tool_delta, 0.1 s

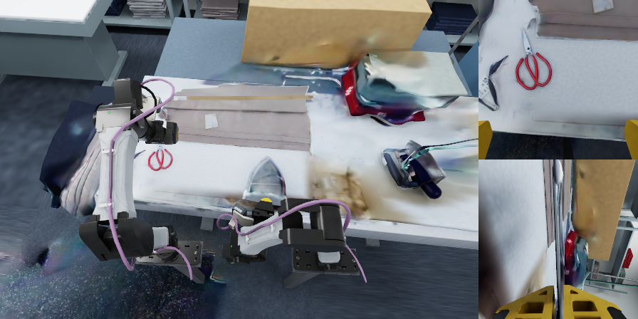R 83 821 314, 21 24 95, 0 -97 24, 2. L -251 654 463, 2 89 46, 100 0 -5, 92. Camera 926, 0 87 50, 100 0 0

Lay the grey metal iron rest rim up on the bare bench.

R512497522512505503498 L500500500500500500501
